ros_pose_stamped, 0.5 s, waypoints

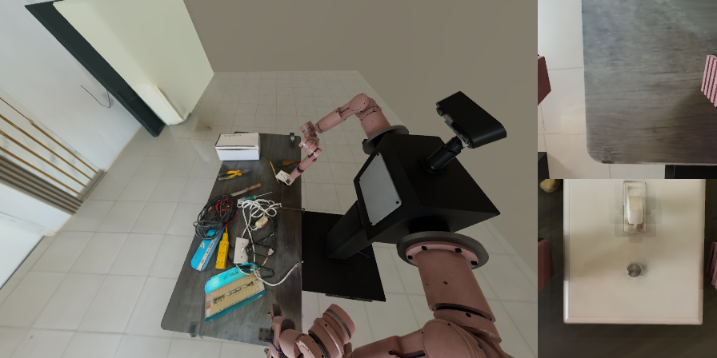R 340 -269 15, 33 -18 -93, -49 -87 0, 81. L 382 450 119, 24 3 -97, 1 -100 -3, 81. Camera 390 376 865, 7 -60 -80, -99 -12 0
right_pose: {position: {x: 0.3401, y: -0.2692, z: 0.0149}, orientation: {x: 0.949, y: -0.252, z: 0.185, w: 0.047}}
right_gripper: {position: 0.0814}
left_pose: {position: {x: 0.3820, y: 0.4503, z: 0.1195}, orientation: {x: -0.992, y: -0.004, z: -0.123, w: 0.015}}
left_gripper: {position: 0.0811}

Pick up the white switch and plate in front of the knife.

right_pose: {position: {x: 0.3404, y: -0.2693, z: 0.0146}, orientation: {x: 0.949, y: -0.252, z: 0.185, w: 0.047}}
right_gripper: {position: 0.0559}
left_pose: {position: {x: 0.3818, y: 0.4505, z: 0.1194}, orientation: {x: -0.992, y: -0.004, z: -0.123, w: 0.015}}
